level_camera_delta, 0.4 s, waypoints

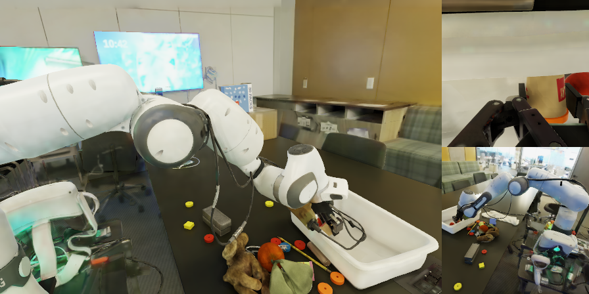R 349 509 632, 39 91 16, -26 -6 96, 43. Camera 552, -2 30 95, 100 6 0

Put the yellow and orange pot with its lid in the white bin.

R503500501500500498460
